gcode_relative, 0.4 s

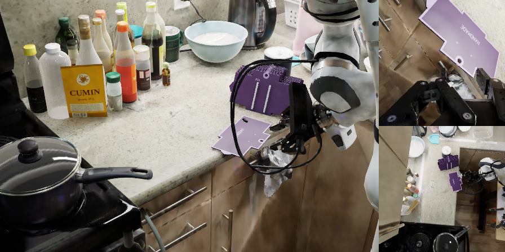R 486 -222 26, 72 17 -68, 64 -56 53, 49. Camera -243 638 764, 66 -52 -54, -62 -78 0

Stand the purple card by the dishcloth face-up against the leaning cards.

G91 G1 X-1.6 Y-0.7 Z-4.2 A-5.9 B-13.2 C6.6 S30.5
